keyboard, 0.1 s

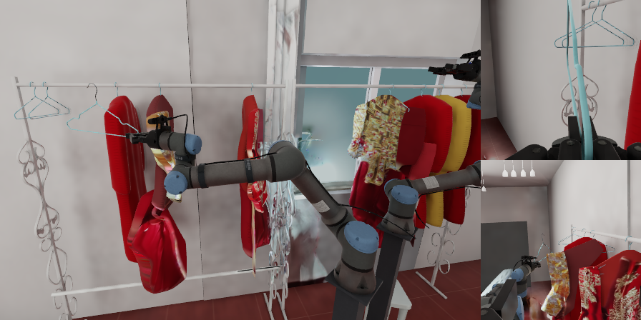R 918 -118 1133, -99 -14 1, 1 3 100, 87. L -464 167 931, -95 -6 31, 31 0 95, 5. Camera 1781, 0 28 96, 100 0 0

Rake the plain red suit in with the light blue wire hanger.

L> a4 f4 x5
